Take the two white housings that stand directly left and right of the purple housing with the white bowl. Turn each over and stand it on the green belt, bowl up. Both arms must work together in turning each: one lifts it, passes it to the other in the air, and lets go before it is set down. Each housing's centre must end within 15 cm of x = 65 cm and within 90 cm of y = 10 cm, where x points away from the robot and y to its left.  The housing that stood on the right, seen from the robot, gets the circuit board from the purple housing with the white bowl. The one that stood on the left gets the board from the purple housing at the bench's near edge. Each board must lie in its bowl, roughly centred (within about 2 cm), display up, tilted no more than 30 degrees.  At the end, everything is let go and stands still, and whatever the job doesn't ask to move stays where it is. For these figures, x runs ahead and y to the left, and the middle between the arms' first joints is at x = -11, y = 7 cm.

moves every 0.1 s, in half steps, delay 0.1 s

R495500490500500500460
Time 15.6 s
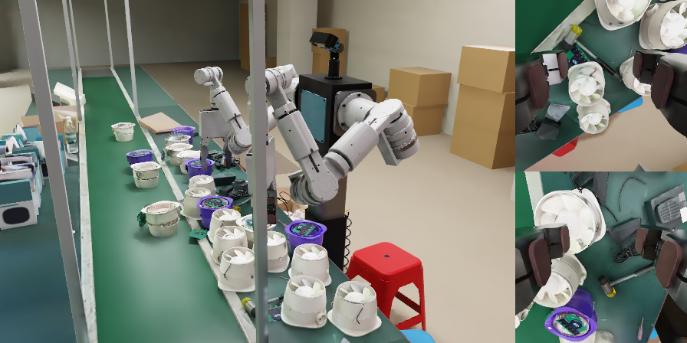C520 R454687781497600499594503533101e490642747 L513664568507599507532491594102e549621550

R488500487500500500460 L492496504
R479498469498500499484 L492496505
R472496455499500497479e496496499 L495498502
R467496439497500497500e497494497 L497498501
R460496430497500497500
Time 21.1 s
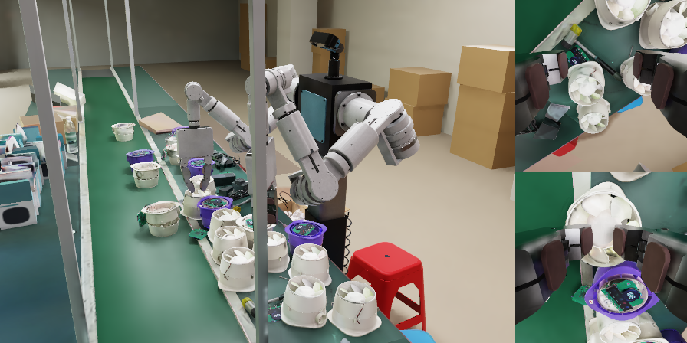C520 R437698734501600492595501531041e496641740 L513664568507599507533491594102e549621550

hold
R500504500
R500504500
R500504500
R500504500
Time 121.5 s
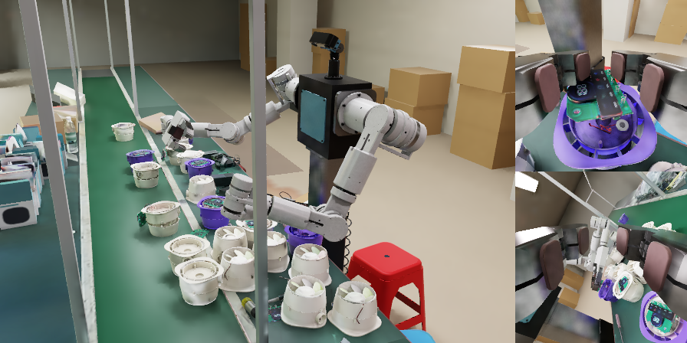C520 R430636712534500406452586483048e471648798 L556685652562530572575504434031e565666580

hold
hold
hold
hold
hold
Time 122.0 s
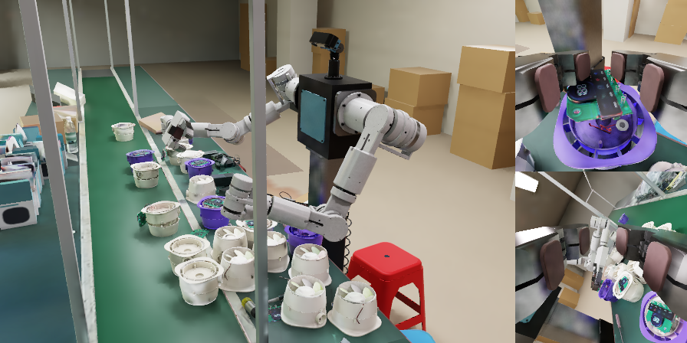C520 R430636712534500406452586483046e471648798 L556685652562530572575504434031e565666580

hold
hold
hold
hold
hold
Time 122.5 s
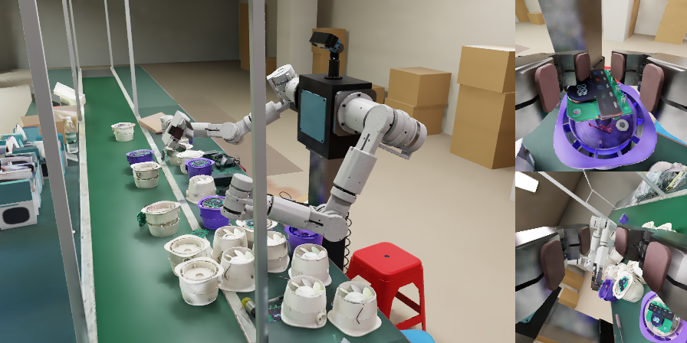C520 R430636712534500406452586483044e471648798 L556685652562530572575504434031e565666580

hold
hold
hold
hold
hold
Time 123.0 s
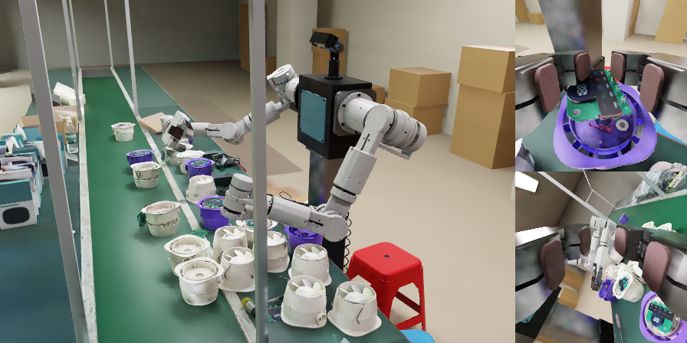C520 R430636712534500406452586483048e471648798 L556685652562530572575504434031e565666580

hold
hold
hold
hold
hold
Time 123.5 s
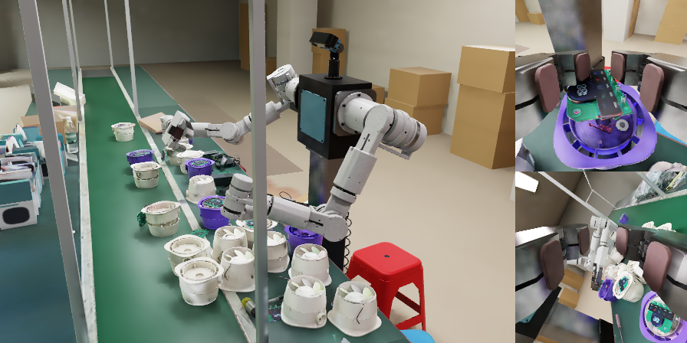C520 R430636712534500406452586483049e471648798 L556685652562530572575504434031e565666580

hold
hold
hold
hold
hold
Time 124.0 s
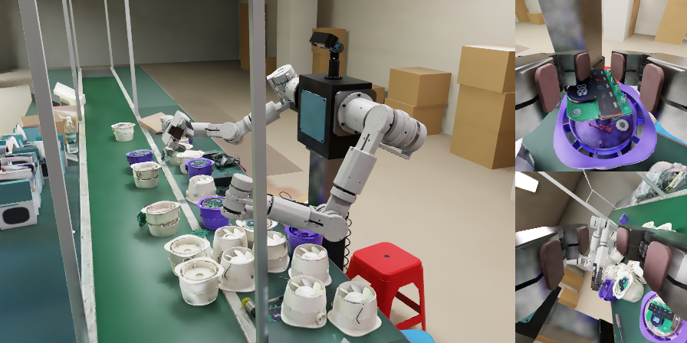C520 R430636712534500406452586483048e471648798 L556685652562530572575504434031e565666580

hold
R500500500500500500505
hold
hold
hold
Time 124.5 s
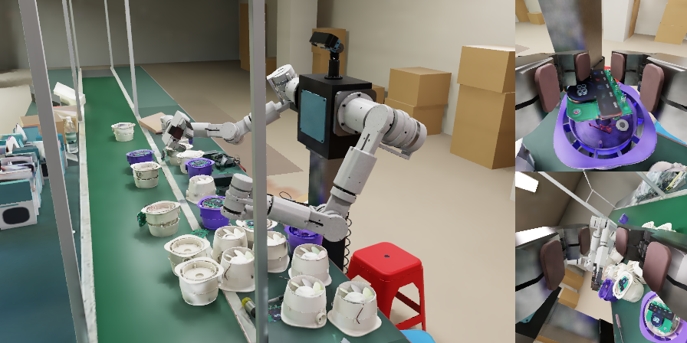C520 R430636712534500406452586483045e471648798 L556685652562530572575504434031e565666580

R500500500500500500505
hold
hold
hold
hold
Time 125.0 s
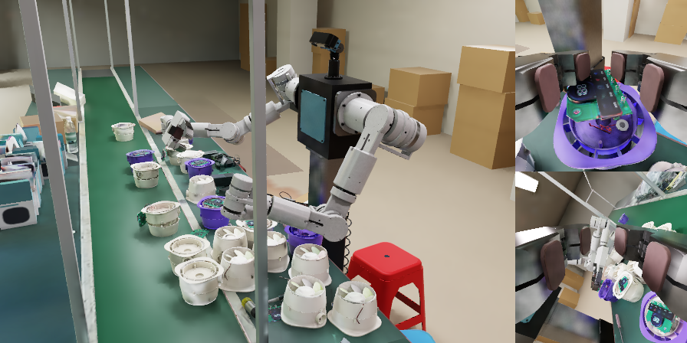C520 R430636712534500406452586483047e471648798 L556685652562530572575504434031e565666580

hold
hold
hold
hold
hold
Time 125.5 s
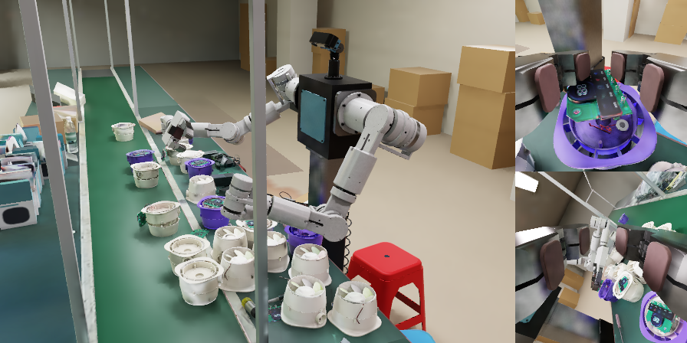C520 R430636712534500406452586483048e471648798 L556685652562530572575504434031e565666580

hold
hold
hold
hold
hold
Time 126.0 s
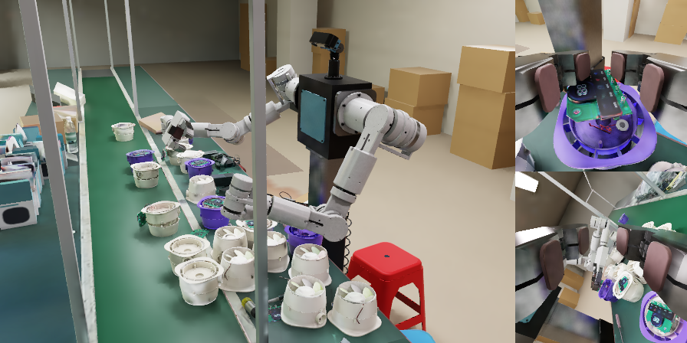C520 R430636712534500406452586483048e471648798 L556685652562530572575504434031e565666580

hold
hold
hold
hold
hold
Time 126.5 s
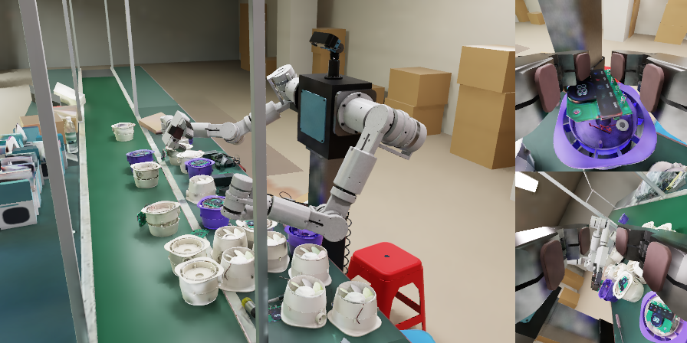C520 R430636712534500406452586483044e471648798 L556685652562530572575504434031e565666580

hold
hold
hold
hold
hold
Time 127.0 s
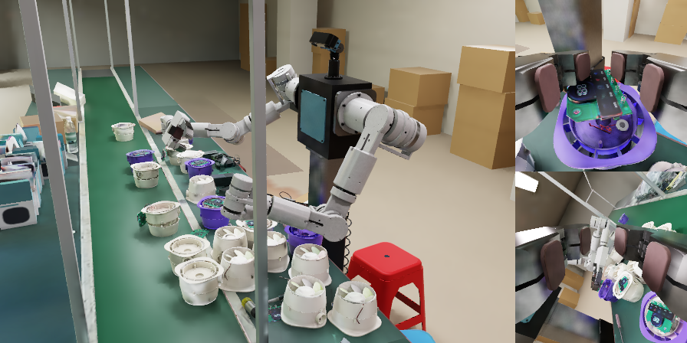C520 R430636712534500406452586483048e471648798 L556685652562530572575504434031e565666580

hold
hold
hold
hold
hold
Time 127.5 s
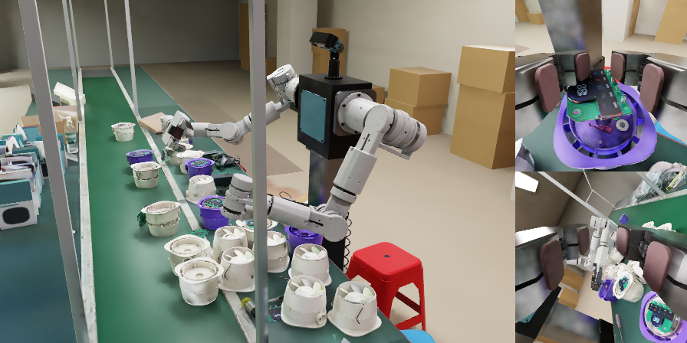C520 R430636712534500406452586483048e471648798 L556685652562530572575504434031e565666580

hold
hold
hold
hold
hold
